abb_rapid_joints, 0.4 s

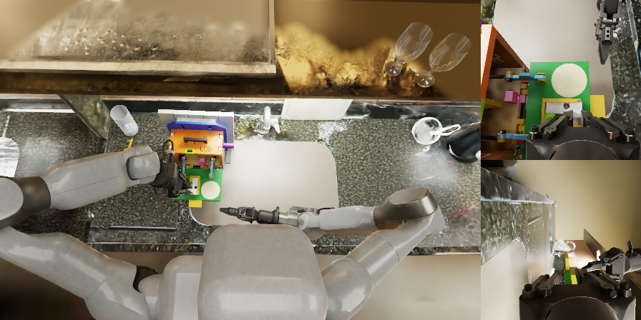R joints 12 36 -112 111 -44 -4 50, 261 42 99, 16 99 0, 0 0 100, 20. L joints -85 -48 134 -126 -67 16 30, 318 150 134, 1 -37 -93, -100 3 -2, 14. Camera 50 -5 1217, 33 -1 -94, 1 -100 1
T_ROB_R: MoveAbsJ [12.1,35.6,-111.7,111.2,-43.6,-4.3,49.6], vmax, fine, tool0;
T_ROB_R: g_MoveTo 20.0;
T_ROB_L: MoveAbsJ [-85.0,-47.7,134.1,-125.6,-67.1,16.0,30.1], vmax, fine, tool0;
T_ROB_L: g_MoveTo 13.8;

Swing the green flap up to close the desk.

T_ROB_R: g_MoveTo 19.8;
T_ROB_L: MoveAbsJ [-84.6,-47.9,133.7,-124.8,-67.1,15.7,30.5], vmax, fine, tool0;
T_ROB_L: g_MoveTo 0.1;
